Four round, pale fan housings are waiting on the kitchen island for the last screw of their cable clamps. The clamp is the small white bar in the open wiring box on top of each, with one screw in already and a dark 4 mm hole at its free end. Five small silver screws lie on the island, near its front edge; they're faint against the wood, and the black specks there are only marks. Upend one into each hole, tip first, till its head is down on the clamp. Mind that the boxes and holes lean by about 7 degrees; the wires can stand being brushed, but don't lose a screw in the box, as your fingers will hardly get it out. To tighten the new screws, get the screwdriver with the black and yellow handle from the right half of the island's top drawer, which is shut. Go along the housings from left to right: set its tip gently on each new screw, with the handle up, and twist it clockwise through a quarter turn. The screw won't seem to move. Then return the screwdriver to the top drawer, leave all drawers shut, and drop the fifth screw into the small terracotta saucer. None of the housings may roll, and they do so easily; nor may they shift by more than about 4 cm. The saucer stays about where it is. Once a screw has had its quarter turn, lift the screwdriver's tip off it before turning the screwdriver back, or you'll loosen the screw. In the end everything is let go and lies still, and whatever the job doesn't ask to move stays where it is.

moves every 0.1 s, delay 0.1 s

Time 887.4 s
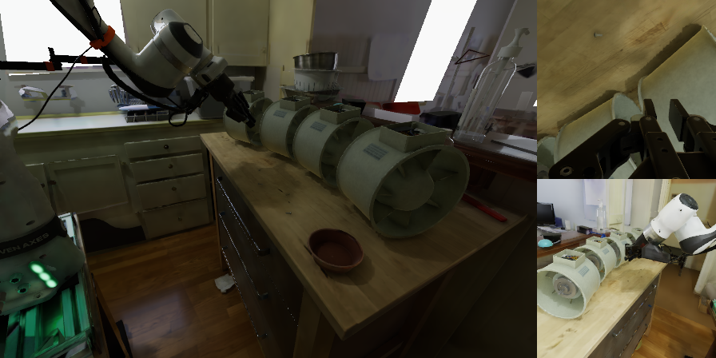C527 R490542430564575518507471595021e381445342

R503536488487476492500
R506535489487476492500
R508532493488479493500
R508529497490481495500
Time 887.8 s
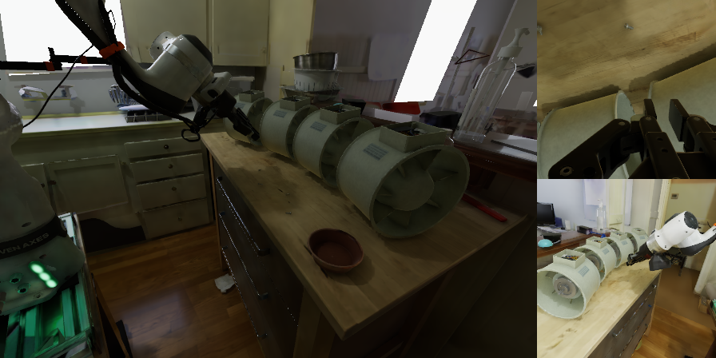C527 R494551425568570522484486598021e387446345

R506527499491484497500
R500520501495488500500
R497518501496490501500
R495517500497492502500
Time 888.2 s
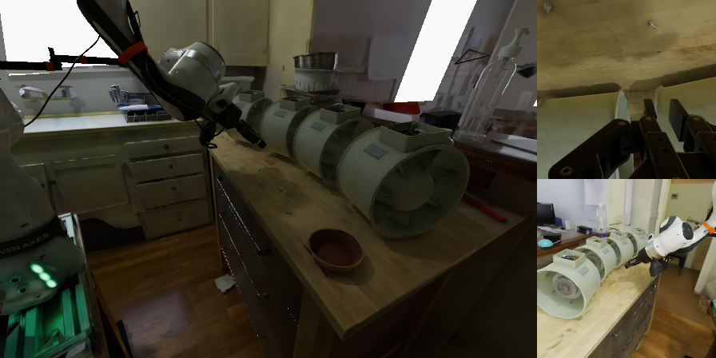C527 R499557424571567524472496596021e393447349

R494516499497492502500
R493516497497493502500
R492515497497493502500
R492515496497494503500
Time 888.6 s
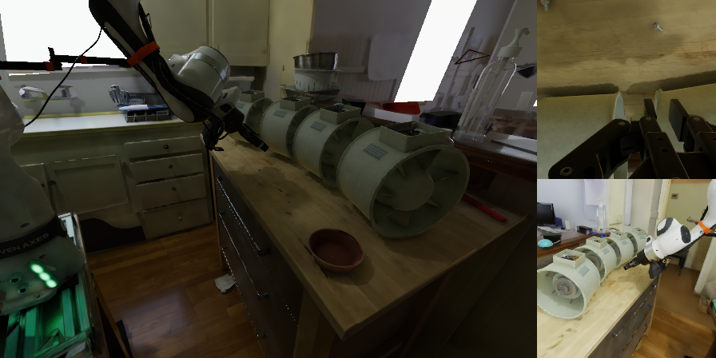C527 R500560425571566525468499595021e396448350

R491516497498495503500
R491515497498495503500
R490513497498496503500
R489510497498496503500
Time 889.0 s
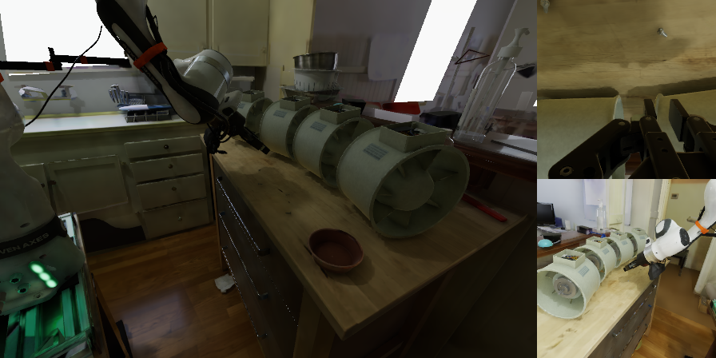C527 R501562425571566526466500594021e398449351

R489508496499497503500
R488507496499497503500
R488507496499497503500
R488506496499497503500
